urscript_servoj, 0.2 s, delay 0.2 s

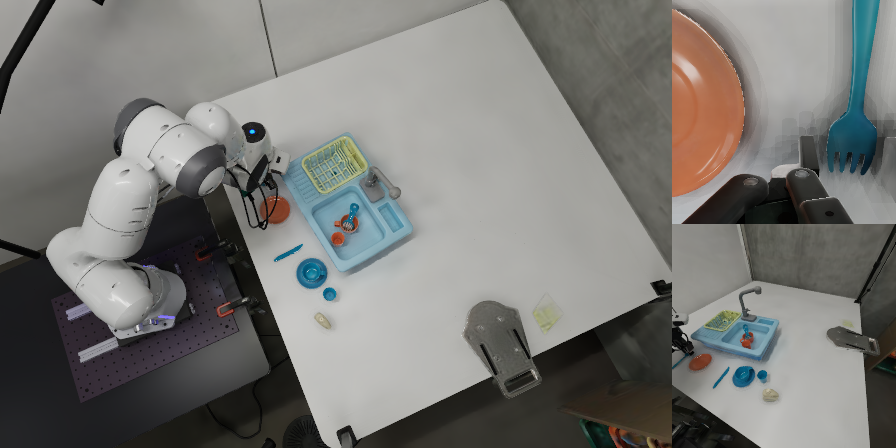R joints 23 45 5 -130 -19 172 41, 402 256 19, -4 0 -100, -10 99 1, 38. Camera 380 -343 1449, 11 25 -96, 91 -42 0
servoj([0.4074, 0.7892, 0.0861, -2.2657, -0.3269, 2.9953, 0.7122])
rq_move(145)

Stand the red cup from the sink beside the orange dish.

servoj([0.4193, 0.7731, 0.0770, -2.2898, -0.3584, 3.0085, 0.7320])
rq_move(130)
